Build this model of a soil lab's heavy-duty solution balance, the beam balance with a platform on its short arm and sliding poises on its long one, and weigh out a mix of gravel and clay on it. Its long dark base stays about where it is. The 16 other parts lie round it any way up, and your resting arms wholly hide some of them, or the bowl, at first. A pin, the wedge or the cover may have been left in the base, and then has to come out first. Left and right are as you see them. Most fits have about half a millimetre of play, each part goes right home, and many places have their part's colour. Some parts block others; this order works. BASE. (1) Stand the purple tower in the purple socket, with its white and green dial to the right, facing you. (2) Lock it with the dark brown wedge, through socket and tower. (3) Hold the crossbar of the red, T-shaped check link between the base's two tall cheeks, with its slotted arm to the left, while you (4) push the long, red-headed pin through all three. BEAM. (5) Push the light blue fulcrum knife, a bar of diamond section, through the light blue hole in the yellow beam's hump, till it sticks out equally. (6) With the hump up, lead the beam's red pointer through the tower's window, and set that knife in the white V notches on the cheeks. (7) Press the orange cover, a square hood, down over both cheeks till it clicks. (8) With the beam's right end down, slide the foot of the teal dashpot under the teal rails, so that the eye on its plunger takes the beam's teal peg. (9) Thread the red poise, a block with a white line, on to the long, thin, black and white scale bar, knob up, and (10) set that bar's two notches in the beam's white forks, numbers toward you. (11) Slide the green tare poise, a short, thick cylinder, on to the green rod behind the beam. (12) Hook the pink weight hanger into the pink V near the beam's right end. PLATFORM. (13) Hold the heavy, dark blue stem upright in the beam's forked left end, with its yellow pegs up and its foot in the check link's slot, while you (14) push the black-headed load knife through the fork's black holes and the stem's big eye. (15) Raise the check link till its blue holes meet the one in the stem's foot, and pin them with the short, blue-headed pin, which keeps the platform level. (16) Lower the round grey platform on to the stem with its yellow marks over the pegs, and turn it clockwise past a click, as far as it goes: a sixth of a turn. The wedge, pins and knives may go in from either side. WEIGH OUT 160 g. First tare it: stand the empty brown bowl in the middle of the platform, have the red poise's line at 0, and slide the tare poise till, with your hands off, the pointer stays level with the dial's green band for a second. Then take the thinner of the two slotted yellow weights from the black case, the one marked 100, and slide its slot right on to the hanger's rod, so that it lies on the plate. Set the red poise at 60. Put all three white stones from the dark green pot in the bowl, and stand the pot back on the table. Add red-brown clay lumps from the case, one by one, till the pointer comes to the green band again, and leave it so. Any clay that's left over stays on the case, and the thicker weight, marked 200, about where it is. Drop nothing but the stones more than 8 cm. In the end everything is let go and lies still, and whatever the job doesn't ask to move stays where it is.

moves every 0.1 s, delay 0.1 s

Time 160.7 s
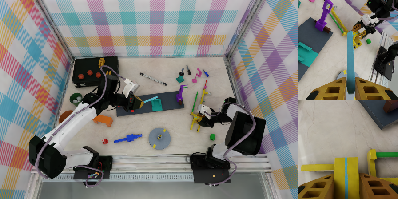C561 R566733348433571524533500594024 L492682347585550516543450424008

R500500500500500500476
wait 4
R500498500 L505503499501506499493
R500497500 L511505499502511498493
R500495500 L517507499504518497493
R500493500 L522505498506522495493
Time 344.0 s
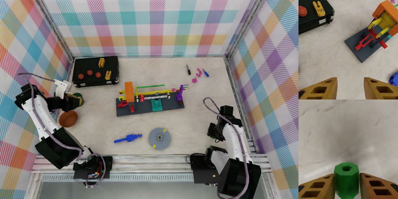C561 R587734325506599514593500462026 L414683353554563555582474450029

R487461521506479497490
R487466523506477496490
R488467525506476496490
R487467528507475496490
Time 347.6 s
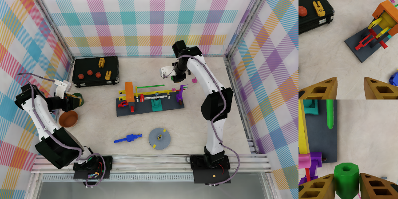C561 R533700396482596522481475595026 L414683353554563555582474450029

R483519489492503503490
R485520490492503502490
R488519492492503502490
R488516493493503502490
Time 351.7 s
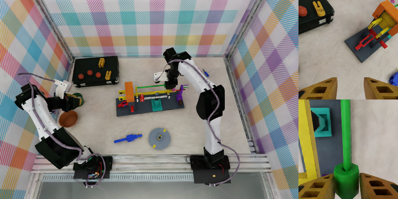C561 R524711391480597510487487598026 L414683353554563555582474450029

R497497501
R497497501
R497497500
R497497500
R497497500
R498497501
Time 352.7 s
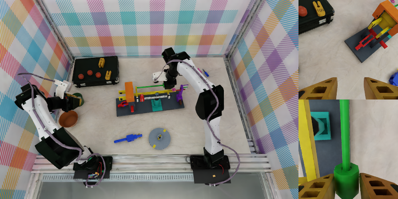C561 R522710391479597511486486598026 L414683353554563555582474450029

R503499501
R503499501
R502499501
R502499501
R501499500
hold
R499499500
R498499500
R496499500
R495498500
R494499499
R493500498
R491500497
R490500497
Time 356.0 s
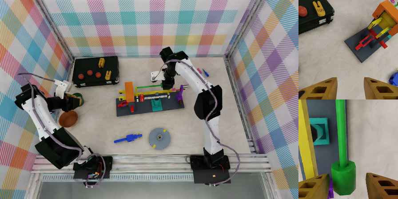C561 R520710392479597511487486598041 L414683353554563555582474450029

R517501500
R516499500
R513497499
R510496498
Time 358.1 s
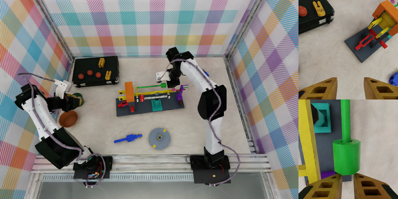C561 R527710391478597510486487598012 L414683353554563555582474450029

R485499499
R481499499
R478498499
R478498501
R478499502
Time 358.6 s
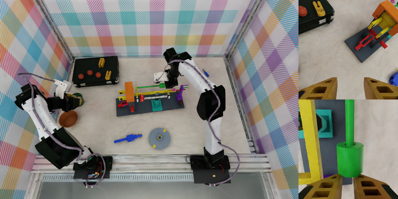C561 R523710390478597510485486598012 L414683353554563555582474450029

R479502502
R479505501
R480509500498501498500
R480513499496501497500
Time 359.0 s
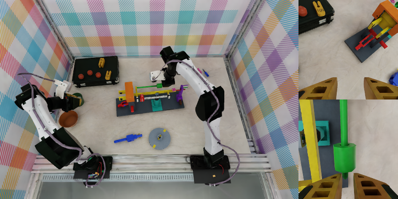C561 R518706391476596514485482597012 L414683353554563555582474450029

R485516498495502497500
R486516497495502497500
R487517496495502497500
R486517497495501497500
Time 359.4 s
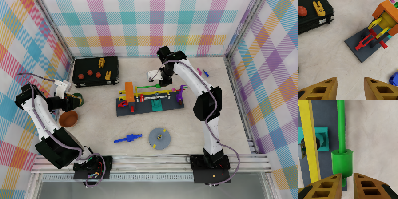C561 R515705391476596515486481597012 L414683353554563555582474450029

R484517498496501497500
R484516498496501497500
R485516498496502496500
R488517498496502496500
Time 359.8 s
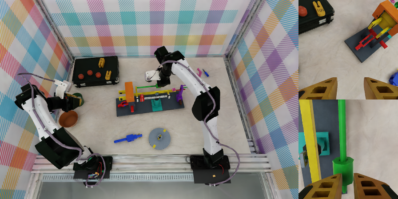C561 R512705390475596515485481597012 L414683353554563555582474450029

R491517498495502496500
R494517498495501496500
R495517499495501497500
R495517498496501497500
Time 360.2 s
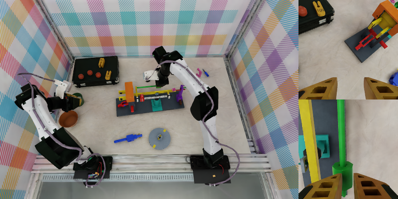C561 R511705390476596514486482597012 L414683353554563555582474450029

R495517498496501497500
R495517498496501497500
R496516499496501497500
R497515499497500498500
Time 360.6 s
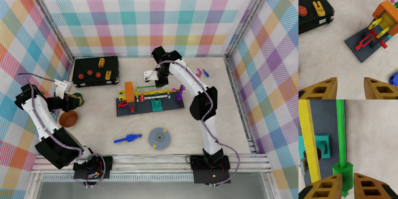C561 R510705390477596514487483598012 L414683353554563555582474450029

R498514499497500498500
R498514499497499498500
R497514499
R498514499
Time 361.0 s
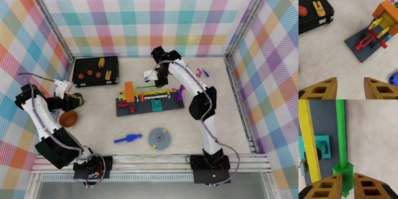C561 R510705390478597513487483598012 L414683353554563555582474450029

R497514499
R498514499
R498514499
R497514499
R497514499
R498514499
R500513500
R503512500498500499500
R502502498
R501492496
R501493496
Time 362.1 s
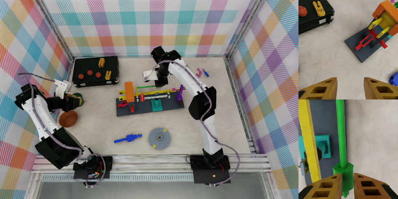C561 R510705390478597513487484598012 L414683353554563555582474450029

R501494496
R502495496
R502494497
R501494499
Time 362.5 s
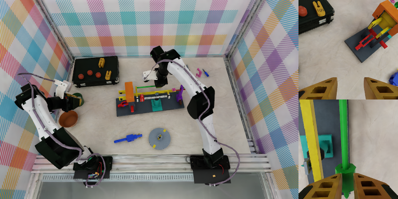C561 R510705389479597511487486598012 L414683353554563555582474450029

R502493499
R501493499
R501493500
R501493500
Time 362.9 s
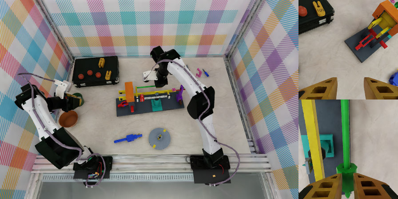C561 R510705389480597510486487598012 L414683353554563555582474450029

R501494501
R501496500
R501496500
R501496500
R501496500
R501496500
R501496500
R500496500
R500496500
R500496500
R500497500
R500497500
R500497500
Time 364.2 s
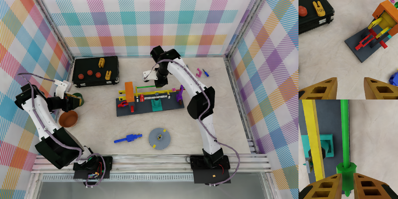C561 R510705389479597511487486598012 L414683353554563555582474450029

hold
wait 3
R502497501
R503493501500501501500
R505492501500502501500
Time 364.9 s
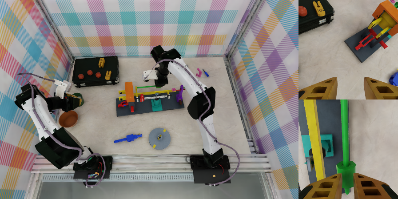C561 R510703389479597512487485598012 L414683353554563555582474450029

R505494500499503501500
R507495500499504502518
R508494500499505502518
R508494500499506502510
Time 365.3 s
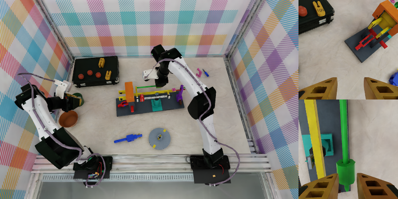C561 R511702389479597512488485598024 L414683353554563555582474450029

R507498499499506502500
R507502499498505502500
R507504500498505502500
R506503503499506503500
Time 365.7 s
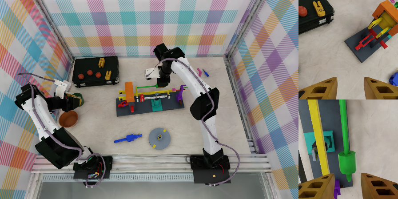C561 R514700388479597513493486599029 L414683353554563555582474450029

R506502504499506504500
R505500505500507504500
R504499505500507505500
R504500505500507505500
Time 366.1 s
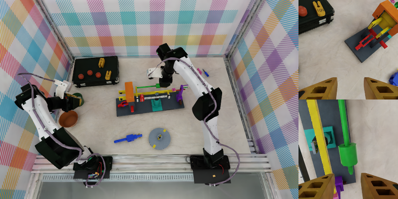C561 R517700388479597513498486599029 L414683353554563555582474450029

R504500505500507505500
R505499505500508506500
R505499505500508506500
R507498505501510507500
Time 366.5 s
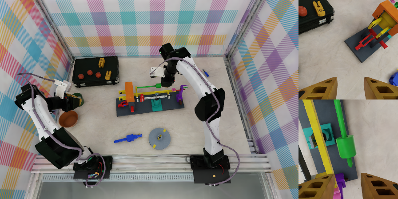C561 R520699388479597514505486599029 L414683353554563555582474450029

R508498506501511508500
R511497507501513509500
R513495509501514509500
R518495510501517510500
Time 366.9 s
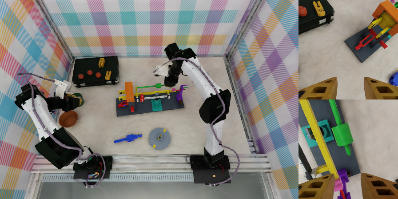C561 R525697388477596517516486598029 L414683353554563555582474450029

R522496511501519511500
R528498514501521511500
R532499519502522511500
R523500518502517510500
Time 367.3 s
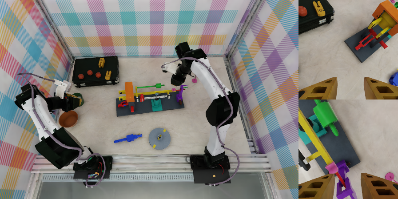C561 R535696390476594522536488592029 L414683353554563555582474450029

R523503519502516510500
R525504521503515510500
R527505521503515509500
R532504524503516509500
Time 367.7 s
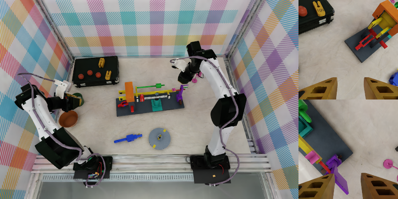C561 R546696394475593527553490584029 L414683353554563555582474450029

R532503525504516509500
R530504523504515509500
R531506523503516509500
R532505524503516510500
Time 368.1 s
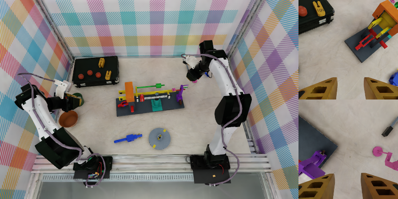C561 R559697399477591533568491573029 L414683353554563555582474450029

R531505524504515509500
R531507525503515509500
R528510524503514508500
R523512524502512508500
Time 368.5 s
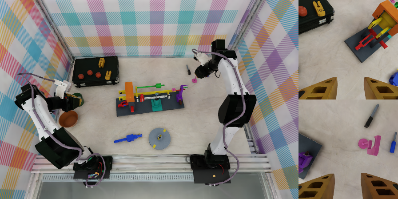C561 R571696403478589540580493559029 L414683353554563555582474450029

R519513524502510508500
R512514521501507507500
R507517522501505506500
R504517523502503505500
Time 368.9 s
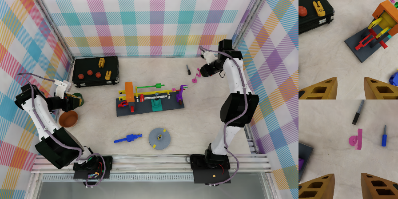C561 R578697405480588542586496550029 L414683353554563555582474450029

R502518523502502504500
R503518523502502504500
R503518522502502504500
R504518522502503504500
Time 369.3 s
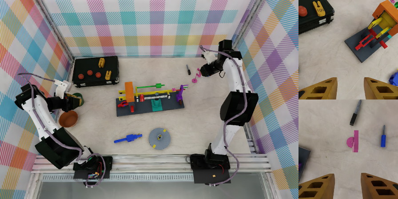C561 R579699408480588543588497548029 L414683353554563555582474450029

R504518521502503504500
R503518519501502504500
R502517517501501504500
R501516516501500503500
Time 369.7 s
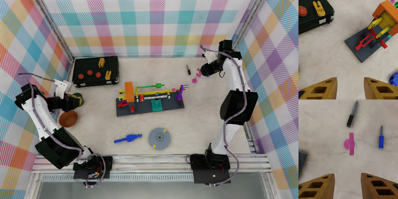C561 R580700409480588544589497546029 L414683353554563555582474450029

R500514515501500503500
R500513514501500503500
R500513514501500503500
R500514514501500503500
R500511512
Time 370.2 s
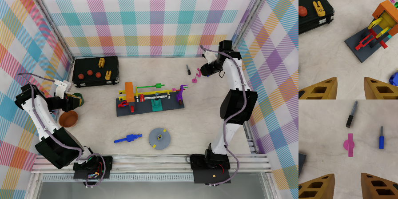C561 R580702410479587544589498546029 L414683353554563555582474450029

R500505509
R499499505
R499496503
R500497501
